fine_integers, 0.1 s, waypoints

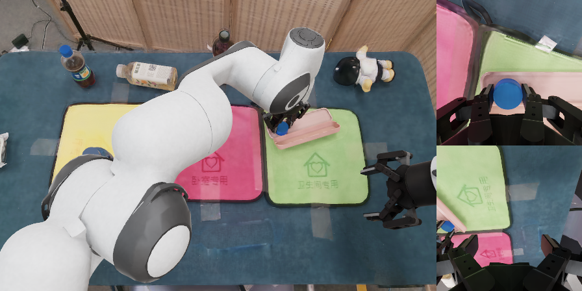R 391 -320 207, 1 42 -91, -100 2 0, 85. L 617 -177 32, -12 -5 -99, 40 -92 0, 37. Camera 235 -11 836, 36 2 -93, 7 -100 1
39088,-32023,20698,-19540,19975,4303,8472,61718,-17682,3217,30414,6373,-2026,3734

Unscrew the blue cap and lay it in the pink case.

39091,-31998,20713,-19555,20013,4326,8498,62165,-17416,4584,30439,6407,-1993,45
